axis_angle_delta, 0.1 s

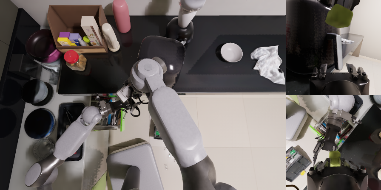R 571 -192 208, 14 24 -96, 88 41 23, 24. L 564 -252 76, 12 -97 -19, -98 -15 15, 57. Camera 398 -214 863, 21 -6 -98, -28 -96 0

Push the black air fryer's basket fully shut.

right position: 1.1 5.4 -3.8; rotation: -0.52 -0.33 0.79 5.7; gripper: 0.0
left position: -4.9 -0.3 -3.2; rotation: -0.66 -0.48 0.58 8.6; gripper: 5.8
